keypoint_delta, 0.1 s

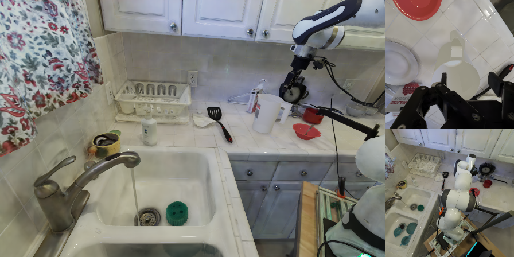R 504 294 932, -11 99 9, -66 -1 -75, 70. Camera 569, 3 51 86, 100 -6 0

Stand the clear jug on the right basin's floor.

R504528503515502490513503491
